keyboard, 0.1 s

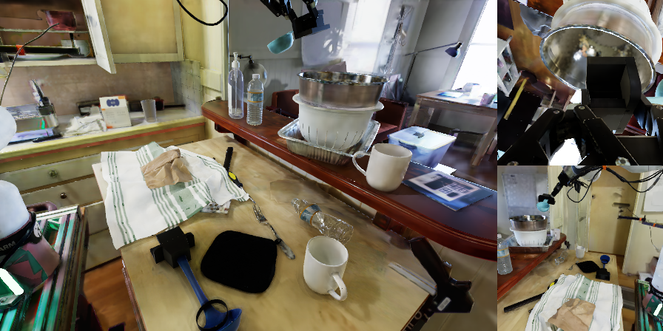R 130 -44 663, 62 71 33, -70 32 64, 46. Camera 483, 1 47 88, 100 -3 0

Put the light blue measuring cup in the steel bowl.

> d6 f1 w2 x40
